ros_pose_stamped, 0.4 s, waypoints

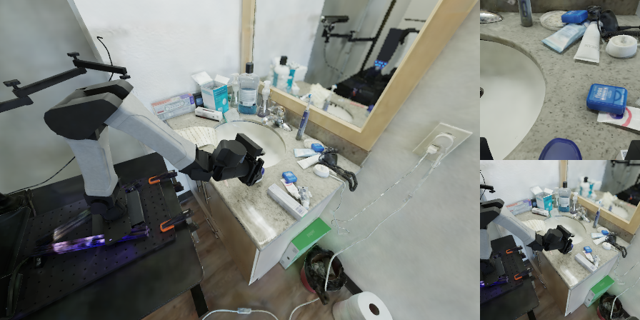R 467 -130 44, 91 8 -40, 9 -100 0, 32. Camera 196 -449 518, 38 61 -70, 85 -52 1
pose: {position: {x: 0.4673, y: -0.1300, z: 0.0438}, orientation: {x: -0.837, y: -0.038, z: -0.545, w: 0.025}}
gripper: {position: 0.0324}

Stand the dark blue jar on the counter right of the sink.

pose: {position: {x: 0.4670, y: -0.1309, z: 0.0341}, orientation: {x: -0.830, y: -0.036, z: -0.556, w: 0.019}}
gripper: {position: 0.0000}
